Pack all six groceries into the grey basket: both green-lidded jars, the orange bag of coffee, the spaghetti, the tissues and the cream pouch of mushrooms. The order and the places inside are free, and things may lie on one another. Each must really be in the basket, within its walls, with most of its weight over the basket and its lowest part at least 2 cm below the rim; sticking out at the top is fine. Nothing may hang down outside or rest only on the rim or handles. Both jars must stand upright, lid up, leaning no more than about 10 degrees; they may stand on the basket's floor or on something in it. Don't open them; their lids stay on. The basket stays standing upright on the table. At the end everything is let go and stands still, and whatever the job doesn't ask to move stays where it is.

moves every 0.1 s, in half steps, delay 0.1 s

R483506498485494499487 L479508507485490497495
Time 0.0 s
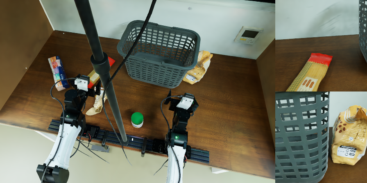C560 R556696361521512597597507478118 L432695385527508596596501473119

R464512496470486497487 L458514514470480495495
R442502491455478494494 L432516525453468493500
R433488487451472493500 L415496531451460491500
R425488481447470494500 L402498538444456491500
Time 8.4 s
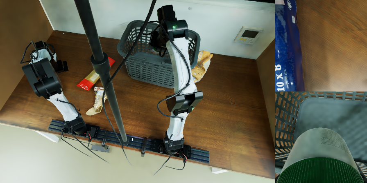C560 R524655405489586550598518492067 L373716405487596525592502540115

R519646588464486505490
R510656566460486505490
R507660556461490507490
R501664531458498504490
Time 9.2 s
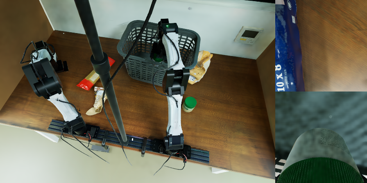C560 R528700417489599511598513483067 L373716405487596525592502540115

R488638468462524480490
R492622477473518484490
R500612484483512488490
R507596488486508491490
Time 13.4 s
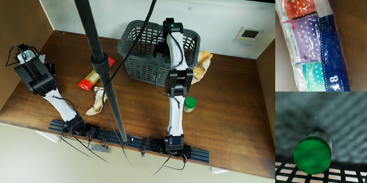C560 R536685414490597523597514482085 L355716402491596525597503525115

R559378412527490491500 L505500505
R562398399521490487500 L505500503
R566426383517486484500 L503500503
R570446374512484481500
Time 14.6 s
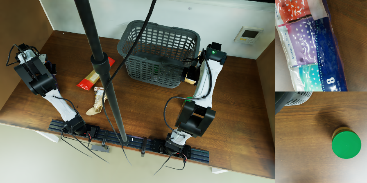C560 R567684365493598518594513470105 L356716403492596526597502523115

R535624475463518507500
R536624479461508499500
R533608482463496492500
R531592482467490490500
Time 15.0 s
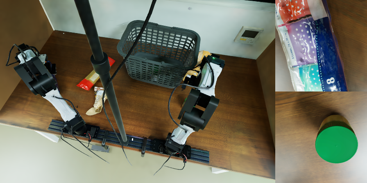C560 R573706362490600499591509460105 L356716403492596526597502523115

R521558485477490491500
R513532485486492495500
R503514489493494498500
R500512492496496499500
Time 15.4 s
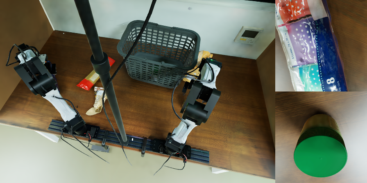C560 R576712361494599490592502461105 L356716403492596526597502523115

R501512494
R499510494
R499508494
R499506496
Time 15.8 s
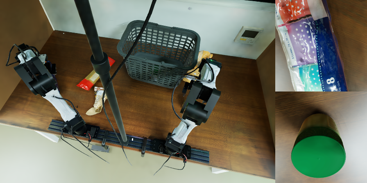C560 R576713360494599489592501462105 L356716403492596526597502523115

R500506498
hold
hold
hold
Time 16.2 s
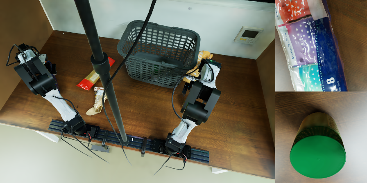C560 R576713360494599489593501463105 L356716403492596526597502523115

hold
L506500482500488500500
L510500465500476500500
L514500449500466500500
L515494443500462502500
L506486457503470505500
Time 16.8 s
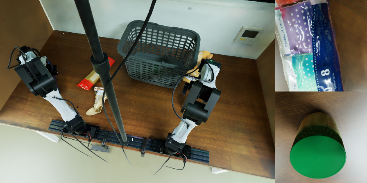C560 R576713360494599489593501463105 L359717398491597523594500533115

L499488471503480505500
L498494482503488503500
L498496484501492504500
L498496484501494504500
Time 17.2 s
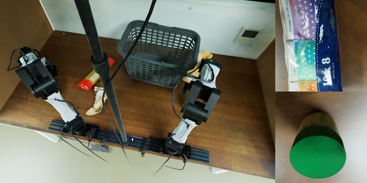C560 R576713360494599489593501463105 L359716397489597524592501539115

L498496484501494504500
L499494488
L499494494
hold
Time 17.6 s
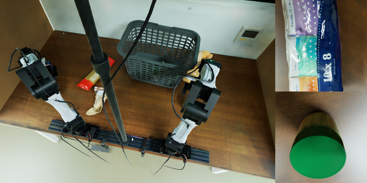C560 R576713360494599489593501463105 L360716395487596524591502541115

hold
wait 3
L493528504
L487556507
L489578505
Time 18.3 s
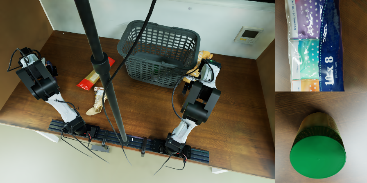C560 R576713360494599489593501463105 L358716396485595526591503541115

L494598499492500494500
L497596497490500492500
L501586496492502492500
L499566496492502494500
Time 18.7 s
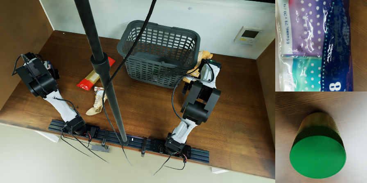C560 R576713360494599489593501463105 L356728398484595527591503542115

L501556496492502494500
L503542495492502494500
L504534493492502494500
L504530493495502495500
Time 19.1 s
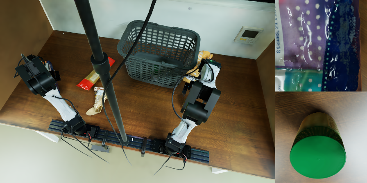C560 R576713360494599489593501463105 L356732399485595526591503542115

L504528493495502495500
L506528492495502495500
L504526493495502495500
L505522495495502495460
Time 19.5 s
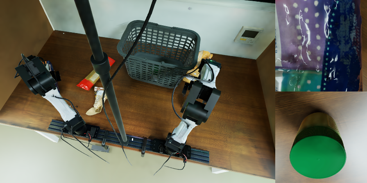C560 R576713360494599489593501463105 L356733398485595526591503542115

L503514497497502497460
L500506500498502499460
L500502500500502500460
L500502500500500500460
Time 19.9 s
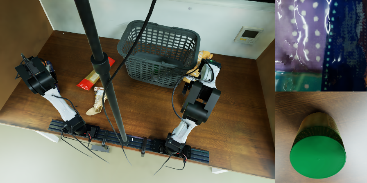C560 R576713360494599489593501463105 L356735398486596524591502542070

L500502500498500500460
L500502500500500500460
L500502500500500500460
L500474500
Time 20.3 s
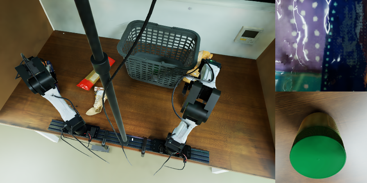C560 R576713360494599489593501463105 L356735398486596524591502542069

L500448500
L497414503
L496388507
L487400515510500508490
L478416528515500513490
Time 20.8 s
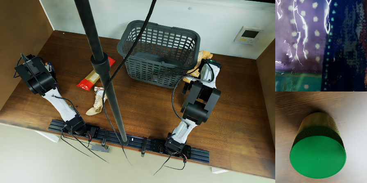C560 R576713360494599489593501463105 L359730394493598517591500542069

L478430528515500513490
L483438523513500511490
L481440523515500513490
L481440523515500513490
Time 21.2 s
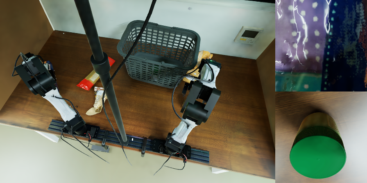C560 R576713360494599489593501463105 L358727395492598518591500542069

L484446520513500511490
L489464515508500508490
L497486505
hold
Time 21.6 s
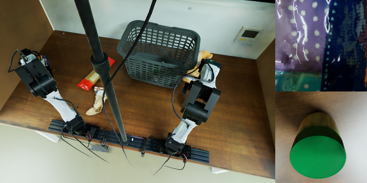C560 R576713360494599489593501463105 L356720398487596524591502542069

L502504500
L502504500
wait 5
L524484507500510498490
L550466513499520496490
L583436527503532495490
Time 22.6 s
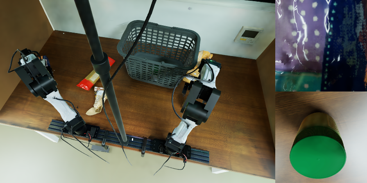C560 R576713360494599489593501463105 L359720396490597520592502540069

L601408544508544498490
L614392553514550497490
L619394551516552496490
L623400549517552494490
